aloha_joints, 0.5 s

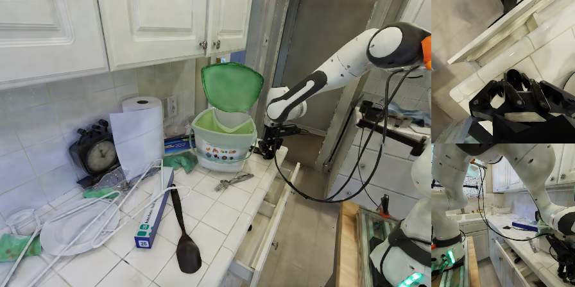R joints -54 39 18 -107 -17 136 11, 484 -358 16, -10 8 -99, 57 82 0, 42. Camera 313 559 586, 40 -77 -50, -86 -50 7
[-0.946, 0.673, 0.323, -1.859, -0.296, 2.380, 0.197, 0.48]

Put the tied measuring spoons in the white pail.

[-1.005, 0.420, 0.377, -1.975, -0.198, 2.255, 0.132, 0.02]
